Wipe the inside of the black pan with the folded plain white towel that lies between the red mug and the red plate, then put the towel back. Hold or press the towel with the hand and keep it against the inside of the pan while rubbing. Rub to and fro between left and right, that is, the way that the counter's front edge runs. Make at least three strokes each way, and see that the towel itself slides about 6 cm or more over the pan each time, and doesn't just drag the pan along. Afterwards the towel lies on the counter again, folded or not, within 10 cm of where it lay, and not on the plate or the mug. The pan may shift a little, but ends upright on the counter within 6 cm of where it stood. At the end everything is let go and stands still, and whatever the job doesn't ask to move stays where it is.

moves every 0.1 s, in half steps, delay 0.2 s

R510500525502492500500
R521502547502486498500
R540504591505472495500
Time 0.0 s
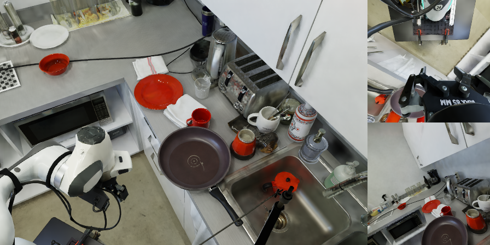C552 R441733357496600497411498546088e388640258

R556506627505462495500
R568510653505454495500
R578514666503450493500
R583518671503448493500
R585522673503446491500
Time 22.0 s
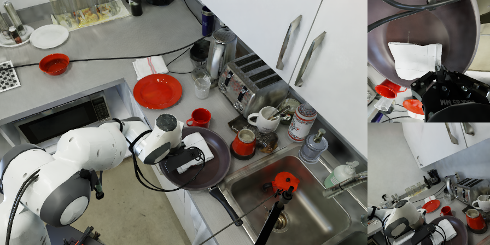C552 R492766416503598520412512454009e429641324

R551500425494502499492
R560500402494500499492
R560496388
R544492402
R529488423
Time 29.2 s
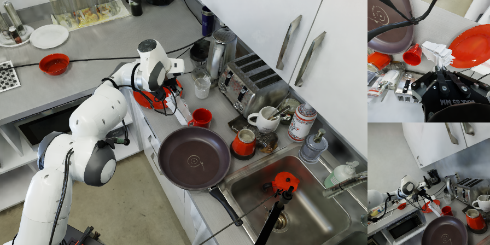C552 R495738483530593522431505572008e431670357

R474604542503496493492
R494598525503498493492
R504592514503498495492
R503574508
R501560504
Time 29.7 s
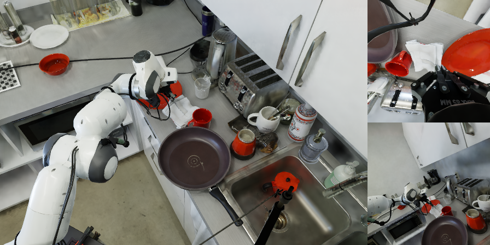C552 R491758488530593522431505572008e430678362

R496536503
R494520503
R490508503
R490504503
R490504503
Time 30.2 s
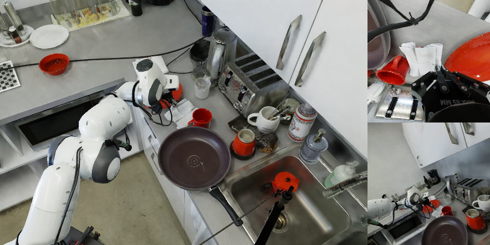C552 R492763488531593522431505572008e431681364

R490504502
R490506502
R490504500
R491500497
R495498497
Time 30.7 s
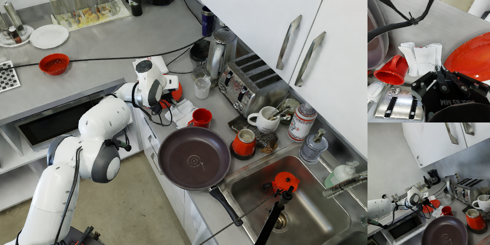C552 R492764489532592524430506572008e430681364

R497496496
R497496496
R497496496
R497498496
hold
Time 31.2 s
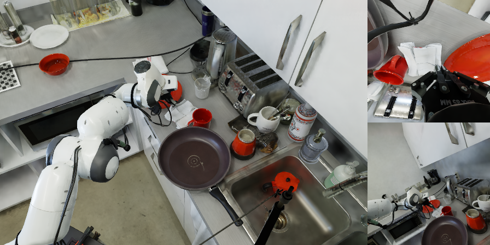C552 R491764489532592524430506571008e430681364

hold
hold
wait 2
R497482505
R495464507
R490438512
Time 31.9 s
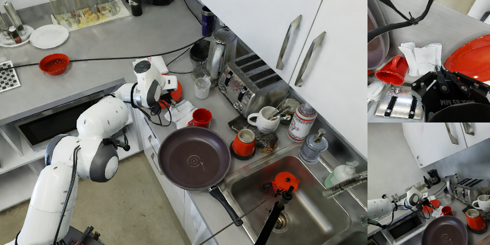C552 R491764488532592523430506572008e429680363

R486420514
R481412519
R477412524
R479426523
R482442525
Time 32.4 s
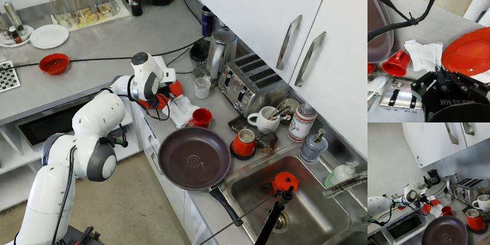C552 R489751490532592524431505572008e428677363

R491468520
R496486515
R502500512
R503504510
R503506510
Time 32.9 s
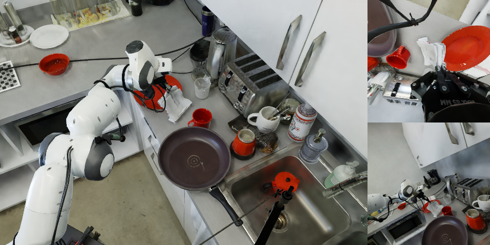C552 R486743492532592524431505572008e427677363

R503506510
R504502512
R504496514
R504492512
R505490507
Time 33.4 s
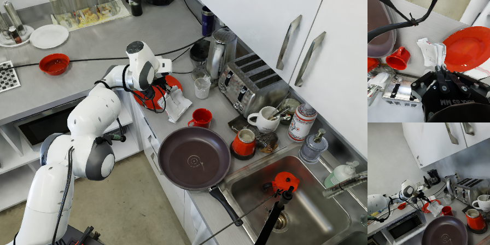C552 R486745493532592523431506572008e427678363

R505492503
R504496499
hold
hold
hold
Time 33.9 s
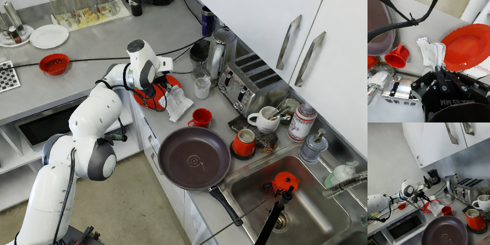C552 R487743493532592523430506572008e428680364

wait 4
R515496481
R531490465
R550490446
R564488429
R552512433
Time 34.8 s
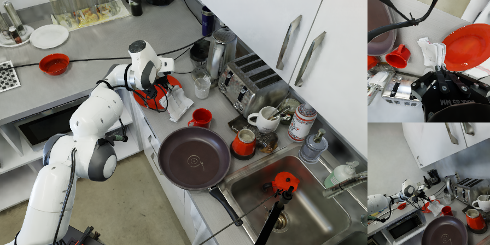C552 R490744491532592523431506572008e429678363

R536536442
R510556462
R494568475
R489574483
R491564491
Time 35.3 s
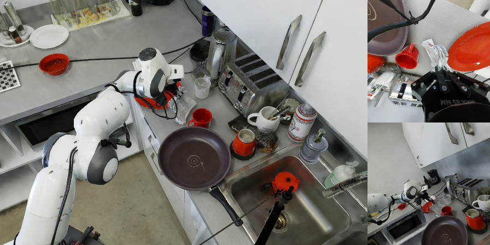C552 R498750483531592523430506572008e431674359

R492552501
R493544507
R495528507
R497516507
R499506504
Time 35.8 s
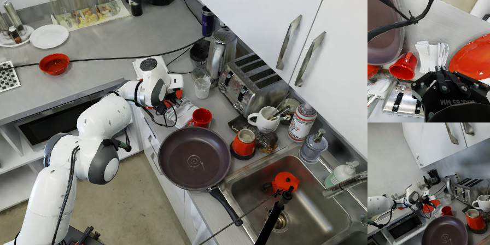C552 R496759483530593522429506571008e431675360

R499500504
R499500504
R499500504
hold
hold
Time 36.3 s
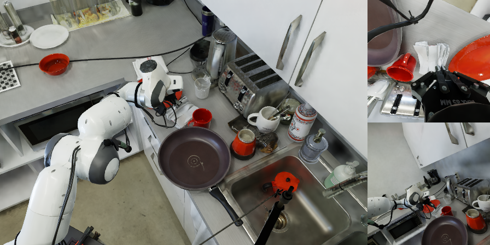C552 R496760484530592523430505571008e431676361

R504500497
R506498497
R506496497
R504496497
R502496498
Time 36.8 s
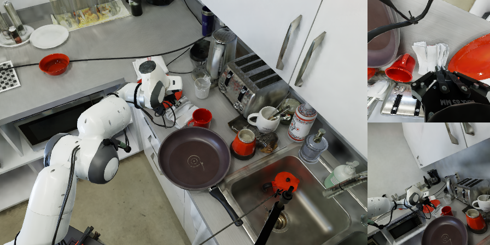C552 R496760484531592524430505572008e431675361

hold
hold
R498506500
R496516503
R496522503
R496526503
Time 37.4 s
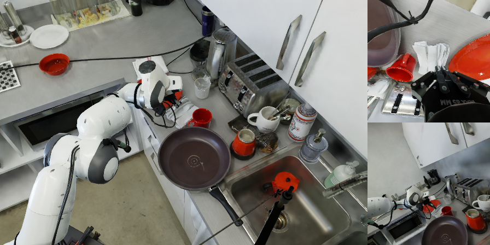C552 R496760484531592524430505572008e431676361

R504526499
R509524495
R511520494
R508518497
R506516497
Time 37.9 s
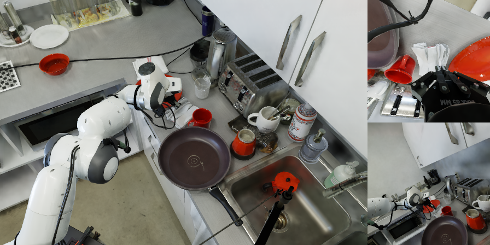C552 R496762483532592524430506572008e431676361

R502514500
R502514500
R502514500
R502514500
R502512500
R502512500
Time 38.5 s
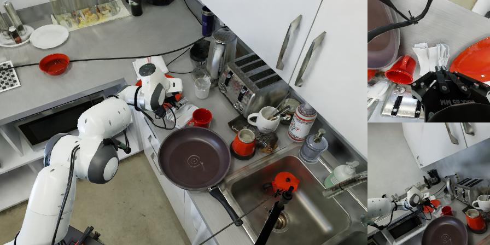C552 R497763483532592524431506572008e431676361

R500508500
R500506502
R498506502
R498504502
R498502502
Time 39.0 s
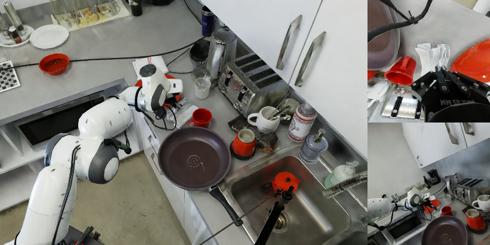C552 R497764483532592523431506572008e431676361

hold
hold
hold
hold
hold
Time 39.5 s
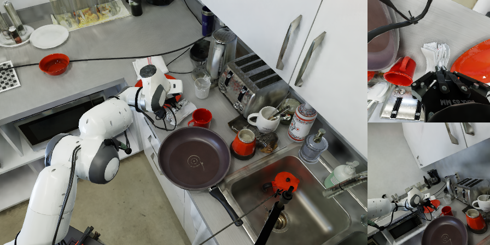C552 R497764483532592524431505572008e431676361

hold
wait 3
R502496498500500498514
R504494497500500498514
R503482493500500500524
R500470490500500500516
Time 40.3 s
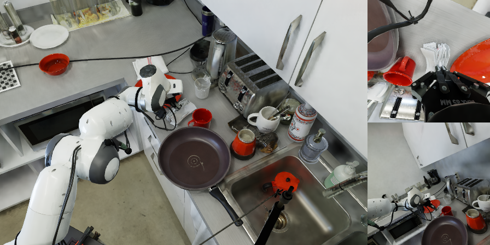C552 R497764483532592524430506571016e431676361

R490440485500500500528
R479412479500500500520
R456380466498500500540
R436362451498500500538
R420368438496500501537
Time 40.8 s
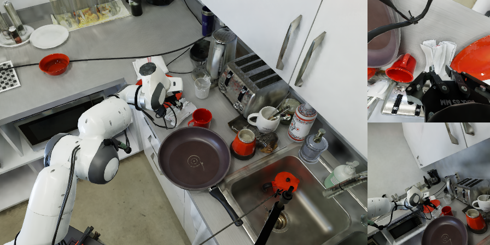C552 R496755483532591525430505571055e429671358

R413382424496502503529
R426414424496504503520
R441440430498506502512
R463466443498506500500
R479482455498506500500
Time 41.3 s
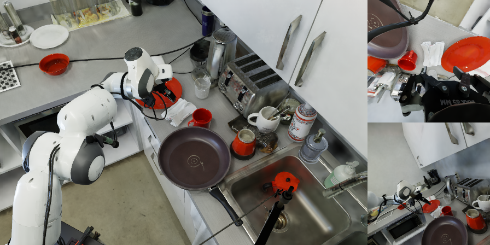C552 R485738478531592525429506570088e425660352

R489488465
R492488473
R494486477
R495482479
R495482481
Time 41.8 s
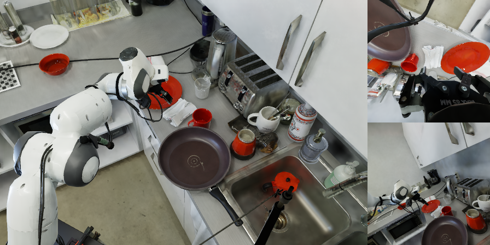C552 R483738475531592523429506570088e423656349

R496486486
R497494492
hold
R500504502
R503504506
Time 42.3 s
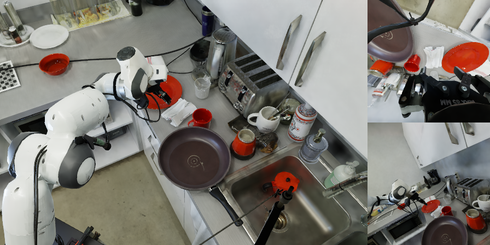C552 R482735472532592523431506572088e422653346

R503502508
R503502508
R503502508
R501502508
R503502506
R503504506
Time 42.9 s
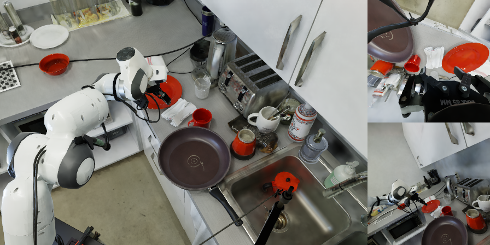C552 R482735472532592523431506572088e422653346

R503504506
R503502506
R503500504
R503498504
R503496504
R503498504
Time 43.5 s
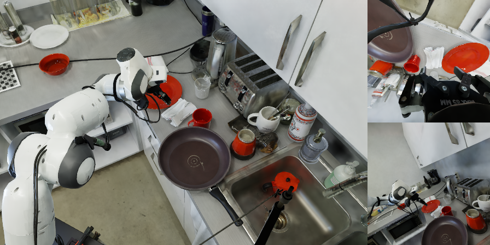C552 R482736472532592523430506572088e422653347

hold
hold
hold
hold
hold
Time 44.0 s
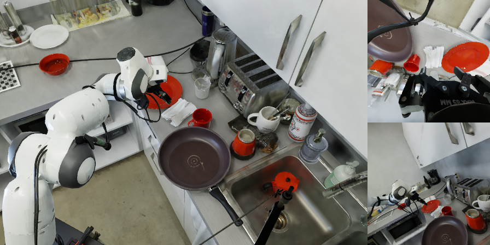C552 R482736473532592523430506572088e422654347

hold
hold
hold
hold
hold
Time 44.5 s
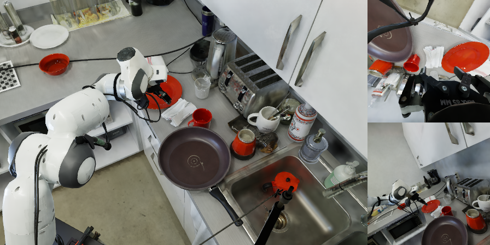C552 R482736473532592524430506572088e422654347

hold
hold
hold
hold
hold
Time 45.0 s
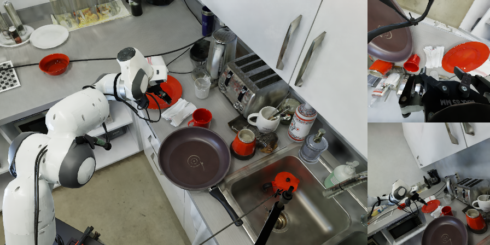C552 R482736473532592523431506572088e422654347

hold
hold
hold
hold
hold
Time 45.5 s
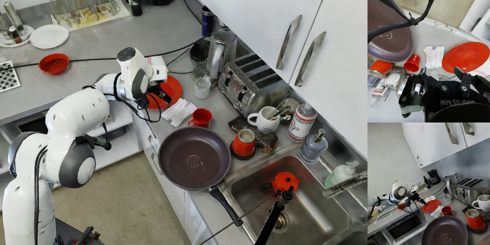C552 R482736472532592523431506572088e422654347

done
